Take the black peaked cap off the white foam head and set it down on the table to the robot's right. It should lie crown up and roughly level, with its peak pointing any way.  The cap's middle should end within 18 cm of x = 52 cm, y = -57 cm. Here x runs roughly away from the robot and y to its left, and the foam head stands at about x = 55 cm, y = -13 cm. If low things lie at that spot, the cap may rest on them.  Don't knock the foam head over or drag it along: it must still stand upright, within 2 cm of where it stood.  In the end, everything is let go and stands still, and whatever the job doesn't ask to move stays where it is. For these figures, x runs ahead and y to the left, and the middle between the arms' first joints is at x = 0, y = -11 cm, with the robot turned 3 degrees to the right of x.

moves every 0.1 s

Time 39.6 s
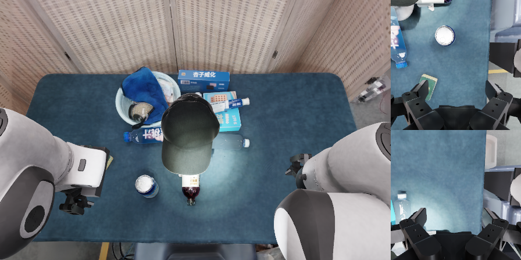C566 R564641270501600499497499400085e559556152 L442641276500600498495498400085e434555159

R500502500500496495500
R500504500500491489500
R499508499499483479500
R496513499499476471500
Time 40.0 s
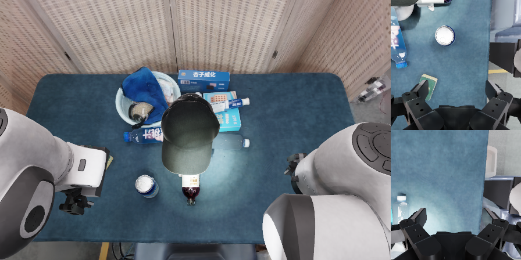C566 R565641270513599499506499400085e558556152 L442641276500600498495498400085e434555159

R493518498498472466500
R490521498498470465500
R489521498498470464500
R488521499498470465500
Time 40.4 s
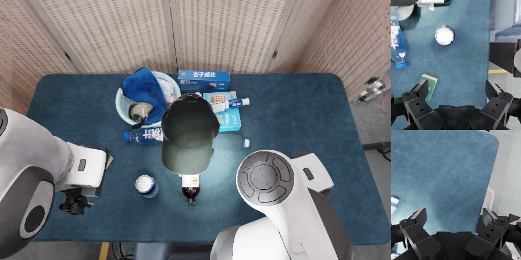C566 R562645270546588507534490407085e555556152 L442641276500600498495498400085e434555159

R485521500499471465500
R482521501499471465500
R478522502499471465500
R475522502498471465500
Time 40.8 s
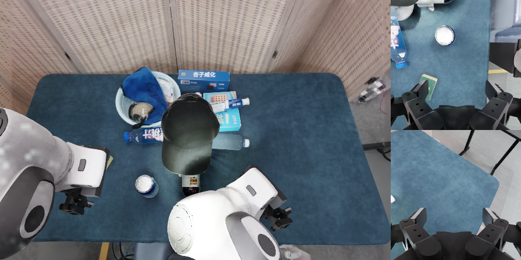C566 R557648270571566525554472420085e551556153 L442641276500600498495498400085e434555159

R472522502498471465500
R469522502498472465500
R467521502498472465500e482483552
R465521502497472465500
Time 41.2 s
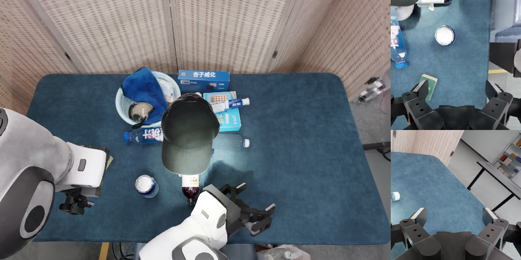C566 R549652271579541545561453437085e547554158 L442641276500600498495498400085e434555159

R462521503497473465500
R459522504497473466500
R454523506497473467500
R450526507496474469500
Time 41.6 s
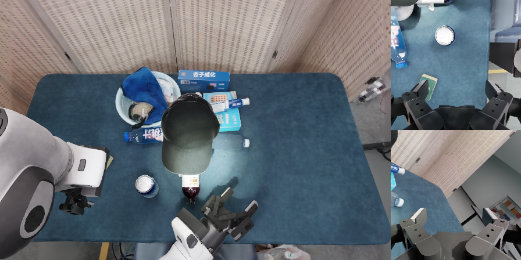C566 R539653271572508569552428454085e541550176 L442641276500600498495498400085e434555159

R446529507494474470500e496525688
R442534507493473470500e487541669
R440539505492473469500
R442538502492473466500
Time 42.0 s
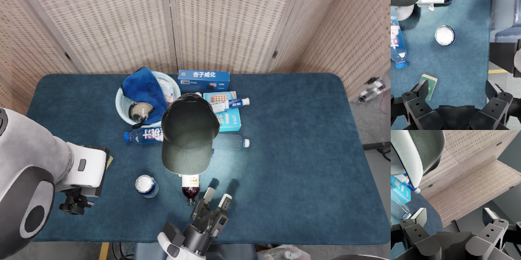C566 R522657275545489588534410471085e539556220 L442641276500600498495498400085e434555159

R445527502495475467500
R448516504498477469500
R456508504499480474500
R462504504500482477500e488503496
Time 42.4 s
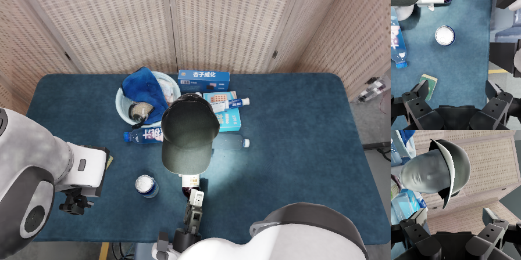C566 R506663277520483597511403481085e532565232 L442641276500600498495498400085e434555159

R472502502500485482500
R479502501500488486500
R487501500500491490500
R493499500500494494500
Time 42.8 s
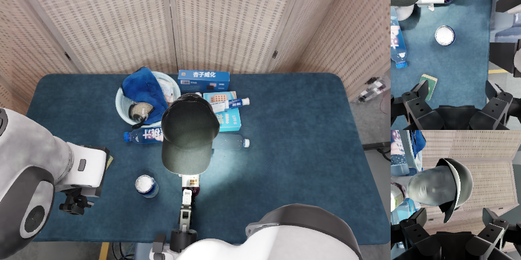C566 R500664278508482598501402482085e531565232 L442641276500600498495498400085e434555159

R496498499500496496500
R497498499501496497500
R497497499501496497500
R497497499501496498500
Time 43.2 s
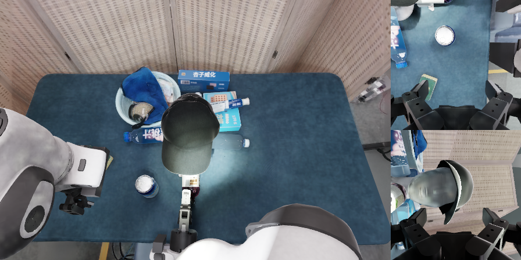C566 R500664278507482598500402482085e530565231 L442641276500600498495498400085e434555159

R498497499501497498500
R499497499
R499498500
hold
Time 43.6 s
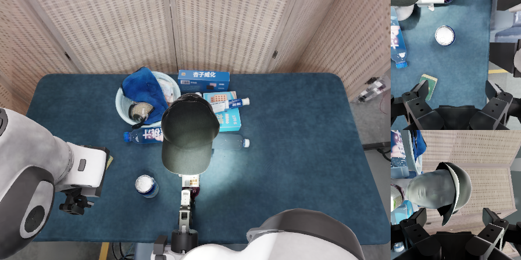C566 R500663278504481598499402481085e530564230 L442641276500600498495498400085e434555159

hold
hold
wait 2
R498499510501501501500
R496497519502501501500
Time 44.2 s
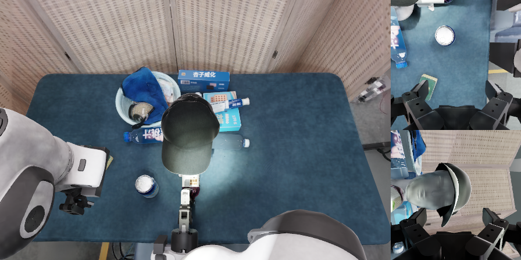C566 R499663278503480598499402480085e531564230 L442641276500600498495498400085e434555159

R496494530504502501487
R496492537505503502487
R498492535504503502478
R500493530502503502489
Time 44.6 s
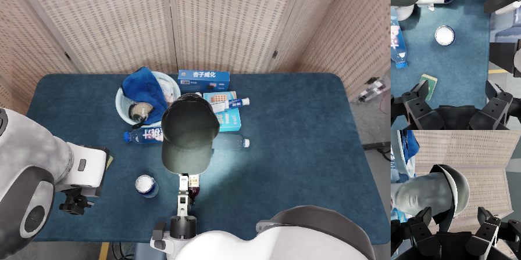C566 R498661288503476597500403476066e532565231 L442641276500600498495498400085e434555159

R501496521500502501480
R501497514500502501489
R501498509500502501474
R500499506500502501483
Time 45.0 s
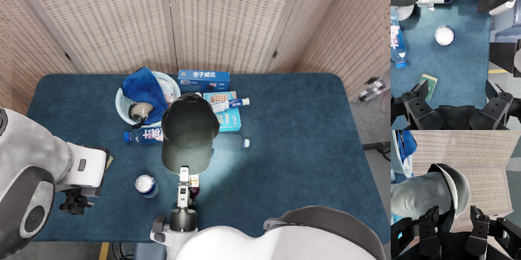C566 R498660291504475597500403475042e533564231 L442641276500600498495498400085e434555159

R500501505499501501485e500500500
R500501505e500500500
R500500505
R500499504
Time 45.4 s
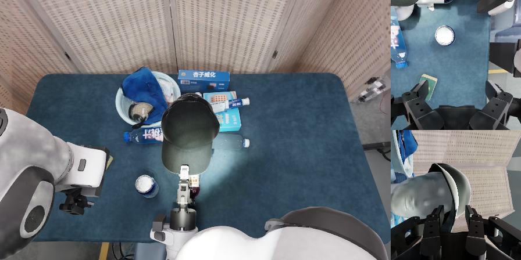C566 R498660292504476597500403476034e533564231 L442641276500600498495498400085e434555159

R500500502
hold
hold
hold
hold
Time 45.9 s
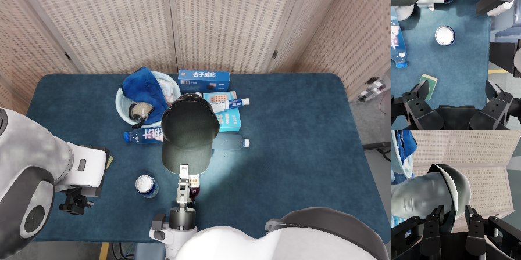C566 R498660292505476597500403476034e533564231 L442641276500600498495498400085e434555159

R501501500500501500466
R501501500500501500466
R501501500500501500468
R501501500500501500483
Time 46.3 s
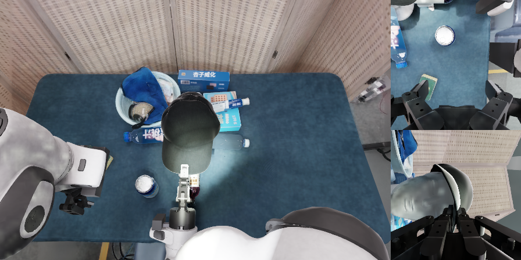C566 R498660292505476597500403476006e533564231 L442641276500600498495498400085e434555159

R501500500500501500494
R501500500500501500495
R501500500500501500495
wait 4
R501495499502500500496
R501490499503500501496
R501478499506500501496
R501468500509500502496
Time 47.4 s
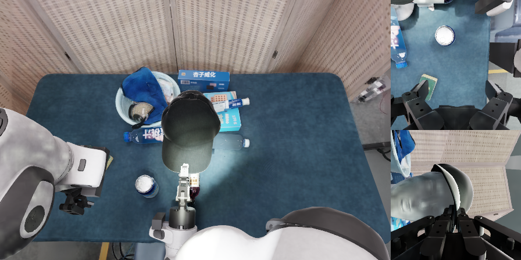C566 R498658293505474596500404474004e533563231 L442641276500600498495498400085e434555159

R501457500512499503496
R501450499513498504496
R503450499513497504496
R505453499512497504496
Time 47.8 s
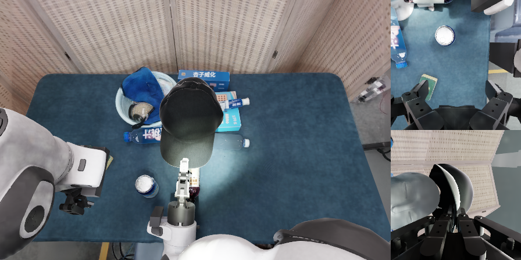C566 R498648294507464593502407464004e534561228 L442641276500600498495498400085e434555159

R507463498510496503496
R509472497508496503496
R507482495505495502496
R505489494504495501496e502492485
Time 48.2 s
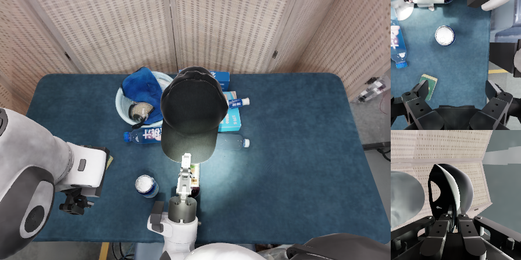C566 R500640295509458590503410457004e536559224 L442641276500600498495498400085e434555159

R503492494503495501496
R501493494502495501496
R499492493502495501496
R499492493502495501496
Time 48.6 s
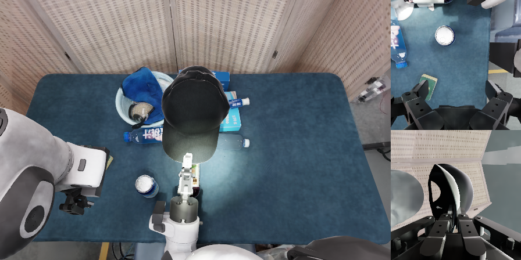C566 R501640295508457590504410457004e536558223 L442641276500600498495498400085e434555159

R499493494502495501496
R500495496501496500496
R499498499
hold
